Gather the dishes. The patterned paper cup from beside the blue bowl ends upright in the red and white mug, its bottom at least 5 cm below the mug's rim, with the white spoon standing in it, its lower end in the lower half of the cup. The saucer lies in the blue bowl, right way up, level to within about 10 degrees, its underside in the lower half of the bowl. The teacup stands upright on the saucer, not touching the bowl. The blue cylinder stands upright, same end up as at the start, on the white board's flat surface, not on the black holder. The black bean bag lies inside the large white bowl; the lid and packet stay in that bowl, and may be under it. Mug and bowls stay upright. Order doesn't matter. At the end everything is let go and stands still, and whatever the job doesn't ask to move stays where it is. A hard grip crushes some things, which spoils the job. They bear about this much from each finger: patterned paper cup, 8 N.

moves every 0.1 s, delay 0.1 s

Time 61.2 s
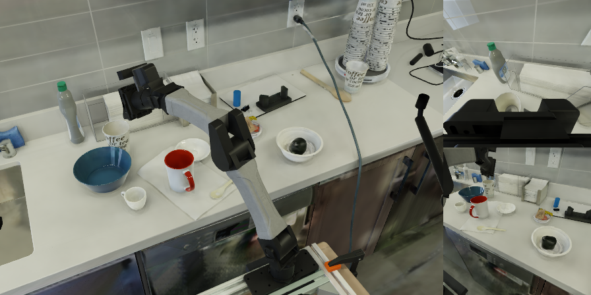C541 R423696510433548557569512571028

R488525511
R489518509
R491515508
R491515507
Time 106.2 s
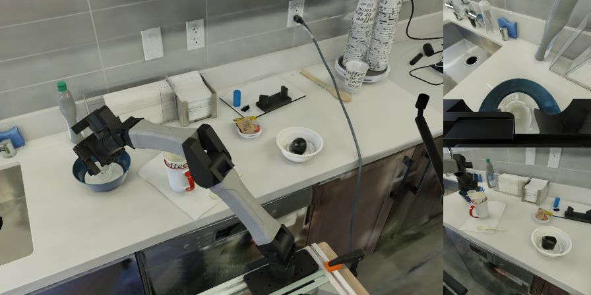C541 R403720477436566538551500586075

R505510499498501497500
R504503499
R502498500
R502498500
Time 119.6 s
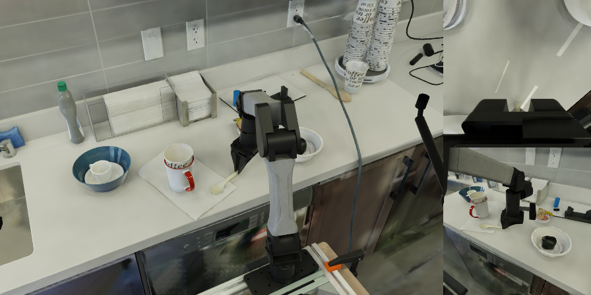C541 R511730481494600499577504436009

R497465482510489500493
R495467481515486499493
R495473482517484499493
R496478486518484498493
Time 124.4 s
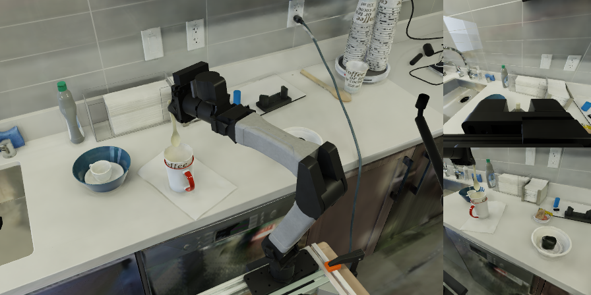C541 R463663475432516571573503569009

R503501496
R503504496
R504503498
R504501499
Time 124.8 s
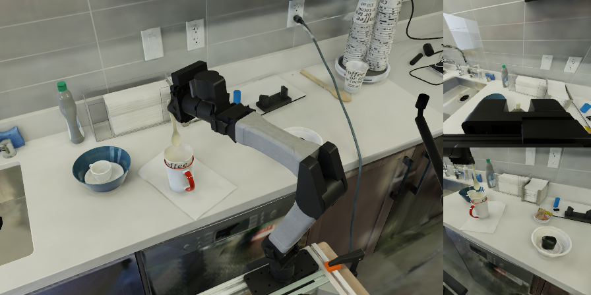C541 R463663474432517571572500569009

R503500499
hold
hold
R500502501
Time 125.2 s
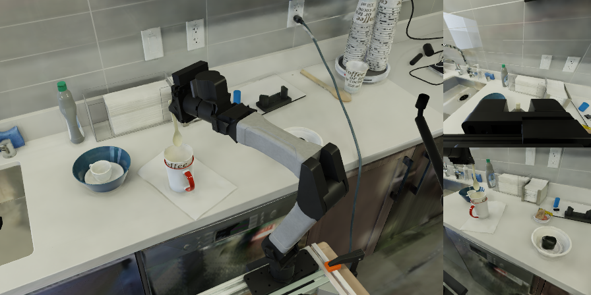C541 R464662474432517571572500569009

R500502501
R500502501
R499502500
R499502500
R499502500
R499502500
R499502500
R499514500498500499493
R500526500498500498493
R499539500497500497493
R500542500497500498493
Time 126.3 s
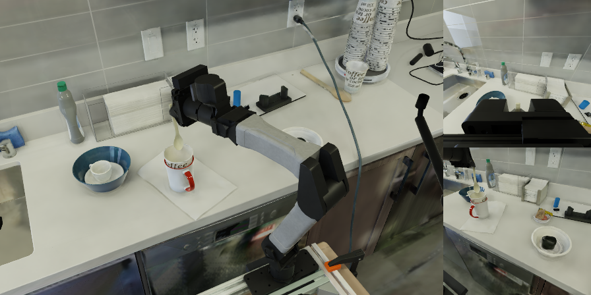C541 R464668474433520571572500569009

R499526501
R498519502501500502493
R497514502503499503493
R497515502502499502493
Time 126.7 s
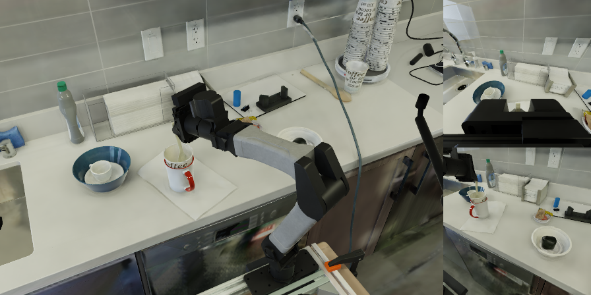C541 R465682473434527570572500569009

R497516501
R497511502502500502493
R496509503503500503493
R496508503502500503493
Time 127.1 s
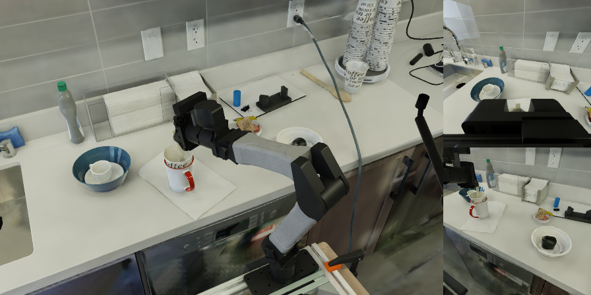C541 R465688473434527570572500569009

R496504503502500502493
R497504503
R497505503
R498510503
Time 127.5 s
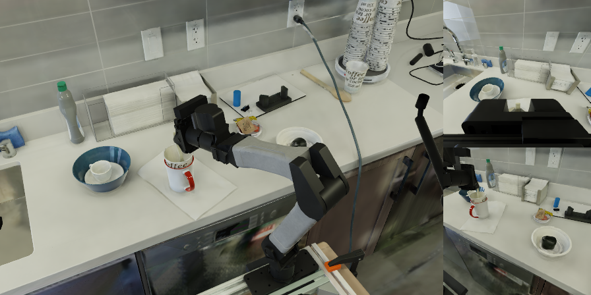C541 R465690473433525570572500569009

R497509502
R497508502
R497507502
R498505503
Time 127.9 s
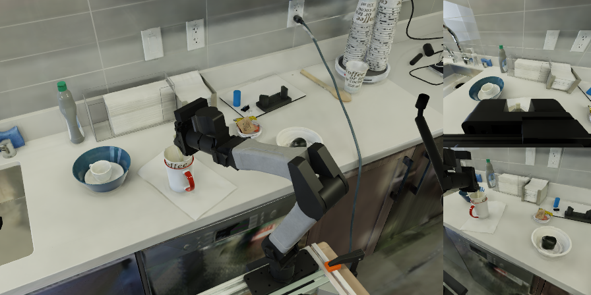C541 R465692473433525570572500569009

R498504503
R498503503
R497503502
R497504502500500501517
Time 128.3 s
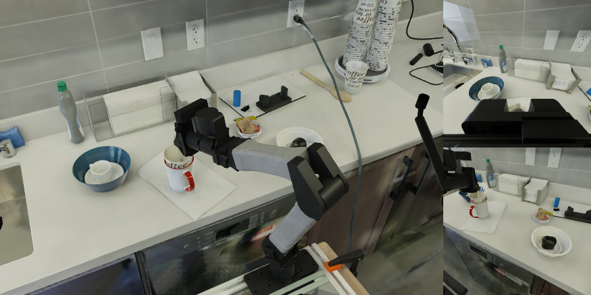C541 R465692473433525570572500569009

R498504502500500500517
R500503501500500500516
hold
hold
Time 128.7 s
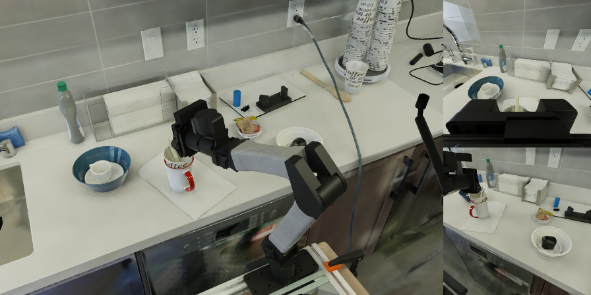C541 R464693473433525570572500569024

hold
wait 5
R506494493
R513488486
R522478476
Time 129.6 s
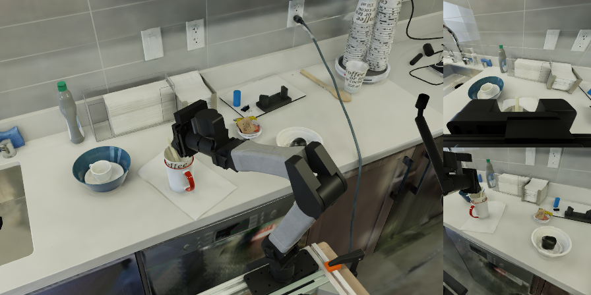C541 R465693473433524570572500569024

R528471470
R531465467
R532464466497500497500
R528467471496500496500
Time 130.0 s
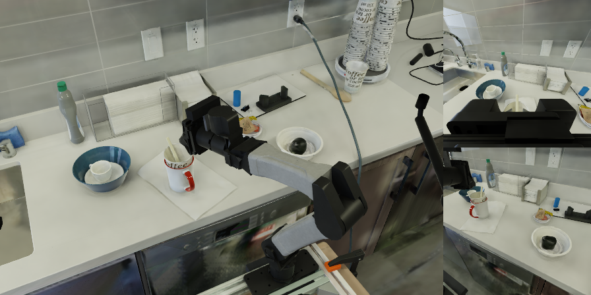C541 R473682465433520571572500569024

R524468475497500497500
R516484483496500497500
R510498489496500496500
R505505494496500496500
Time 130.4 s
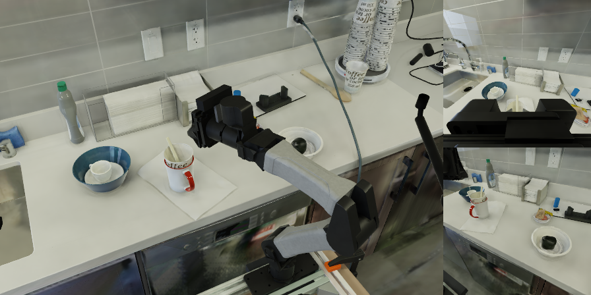C541 R479671458432520571572500569024

R503503496497500497500
R503499498
R502497498
R501495499
